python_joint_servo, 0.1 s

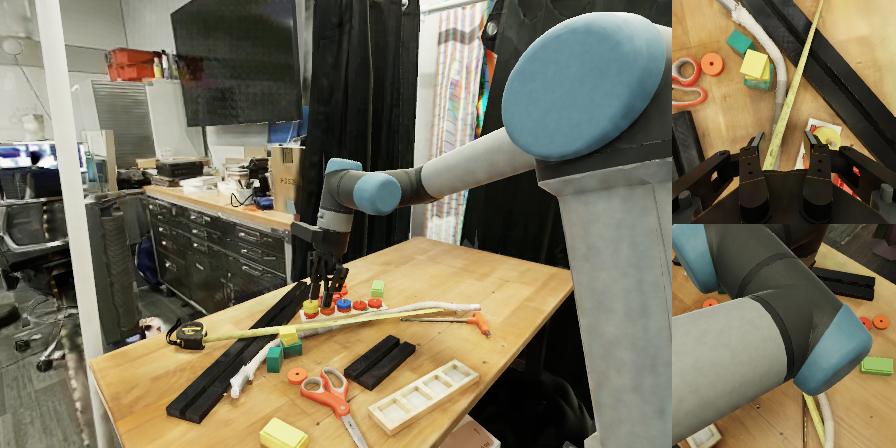R joints -194 -73 95 -111 -76 -92, 614 43 85, 5 24 -97, 98 -21 0, 43. Camera 80 514 437, 69 -68 -25, -70 -71 -2
arm.servo_j([-3.391, -1.275, 1.654, -1.935, -1.329, -1.614])
arm.gripper.move(0.043)

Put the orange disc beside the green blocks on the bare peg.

arm.servo_j([-3.390, -1.416, 1.893, -2.088, -1.083, -1.480])
